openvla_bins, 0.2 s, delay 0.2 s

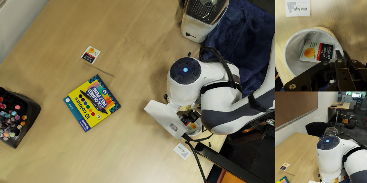R 148 79 911, 11 37 92, -70 -63 34, 6. Camera 980, 0 -28 -96

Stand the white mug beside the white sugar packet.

128 129 132 128 128 129 0
